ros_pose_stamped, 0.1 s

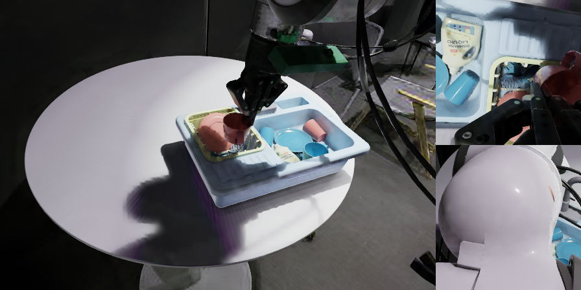R 657 115 181, 3 14 -99, 16 98 14, 4. Camera 333 475 521, 57 -50 -65, -62 -78 6
pose: {position: {x: 0.6569, y: 0.1150, z: 0.1810}, orientation: {x: 0.080, y: 0.994, z: 0.070, w: 0.011}}
gripper: {position: 0.0044}

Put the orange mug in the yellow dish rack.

pose: {position: {x: 0.7071, y: 0.1133, z: 0.1532}, orientation: {x: 0.020, y: 0.999, z: 0.051, w: -0.001}}
gripper: {position: 0.0000}
